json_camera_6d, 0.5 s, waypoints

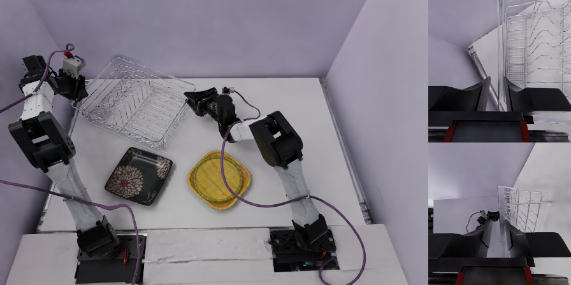R -100 -181 960, -63 -64 44, 2 54 84, 33. L -534 -207 976, 22 -30 93, 89 45 -6, 34. Camera 852, 2 -52 -85
{"right": {"position": [-0.100, -0.181, 0.960], "rotation": [0.776, -0.539, 0.327, 0.024, 0.544, 0.839], "gripper": 0.033}, "left": {"position": [-0.534, -0.207, 0.976], "rotation": [0.404, -0.840, -0.362, 0.889, 0.454, -0.061], "gripper": 0.034}}

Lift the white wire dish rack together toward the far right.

{"right": {"position": [-0.099, -0.177, 0.968], "rotation": [0.776, -0.534, 0.336, 0.040, 0.572, 0.819], "gripper": 0.033}, "left": {"position": [-0.532, -0.204, 0.985], "rotation": [0.400, -0.846, -0.353, 0.892, 0.447, -0.062], "gripper": 0.034}}
